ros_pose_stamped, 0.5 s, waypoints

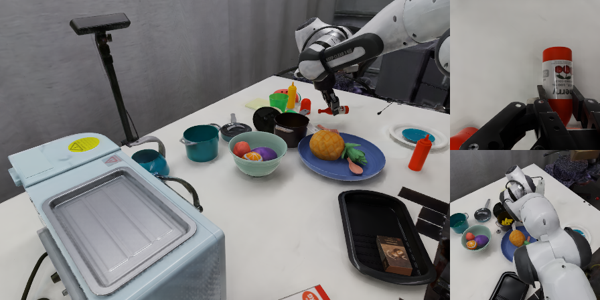R 654 -413 62, -28 -36 -89, -71 70 -7, 29. Camera 312 576 512, 57 -62 -54, -75 -66 -3
pose: {position: {x: 0.6540, y: -0.4134, z: 0.0620}, orientation: {x: 0.366, y: -0.900, z: 0.120, w: 0.202}}
gripper: {position: 0.0289}

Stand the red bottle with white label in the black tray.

pose: {position: {x: 0.6426, y: -0.3981, z: 0.1103}, orientation: {x: 0.396, y: -0.891, z: 0.085, w: 0.203}}
gripper: {position: 0.0001}
